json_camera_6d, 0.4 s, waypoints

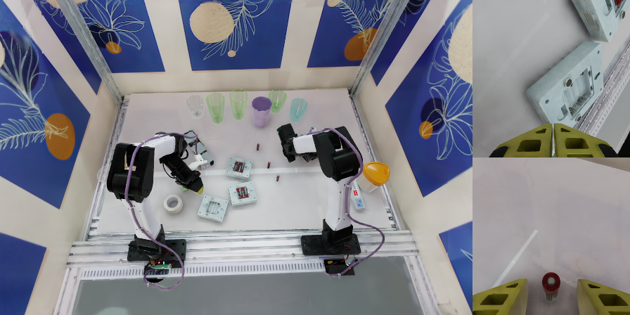R 346 -45 1126, 76 -10 65, 50 74 -46, 34. L -139 129 988, 54 73 43, 59 4 -80, 0. Camera 971, -1 -52 -86
{"right": {"position": [0.346, -0.045, 1.126], "rotation": [0.429, -0.670, -0.606, 0.495, 0.735, -0.463], "gripper": 0.034}, "left": {"position": [-0.139, 0.129, 0.988], "rotation": [0.601, -0.686, 0.411, 0.592, 0.036, -0.805], "gripper": 0.000}}

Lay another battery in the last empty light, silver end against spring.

{"right": {"position": [0.347, -0.046, 1.124], "rotation": [0.424, -0.669, -0.611, 0.488, 0.736, -0.469], "gripper": 0.000}, "left": {"position": [-0.139, 0.129, 0.988], "rotation": [0.601, -0.686, 0.410, 0.592, 0.037, -0.805], "gripper": 0.000}}
